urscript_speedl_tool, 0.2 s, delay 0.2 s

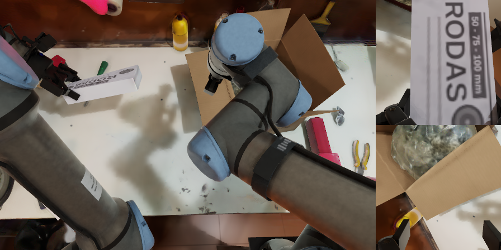R 94 534 428, 5 87 49, -42 47 -78, 83. L -324 653 433, 78 56 -27, 8 -52 -85, 84. Camera 908, 1 90 44, 100 -2 0

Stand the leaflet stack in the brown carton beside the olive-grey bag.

speedl(in_tool([-0.174, 0.082, -0.066, 0.35, -0.42, -0.97]), a=5) # right
rq_move(15) # right
speedl(in_tool([0.168, 0.060, 0.174, -0.15, 0.09, -0.33]), a=5) # left
rq_move(125) # left
